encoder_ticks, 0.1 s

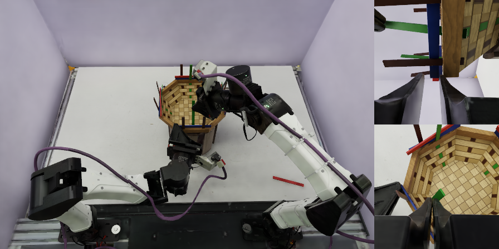R joints 33 78 83 -36 -22 -11, 291 -44 322, 47 76 -46, 85 -53 -1, 0. L joints -76 90 44 45 -64 91, 251 9 255, 98 -20 0, 0 4 -100, 18. Camera -169 -10 927, 55 -1 -84, -1 -100 1
2422,2930,2997,1636,1795,1919,0,1188,3076,2552,2555,1316,3086,18

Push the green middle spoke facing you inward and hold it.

2422,2930,2997,1636,1795,1919,0,1185,3075,2556,2535,1306,3072,25
